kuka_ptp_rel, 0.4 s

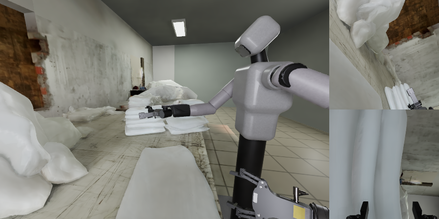R joints 45 -5 -23 -42 -71 61 0, 698 -263 179, 73 -67 -13, 9 -9 99, 61. L joints 56 30 -47 -88 -82 43 -65, 228 467 151, 89 -46 -7, -12 -36 93, 70. Camera 350 794 426, 18 -96 -20, -98 -18 0

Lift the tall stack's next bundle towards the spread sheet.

R: PTP_REL {A1 2.41, A2 4.57, A3 -5.84, A4 -6.38, A5 -3.26, A6 2.53, A7 20.63}
R: GRIP(62.7)
L: PTP_REL {A1 -2.23, A2 1.10, A3 3.06, A4 5.48, A5 -3.80, A6 5.51, A7 -0.44}
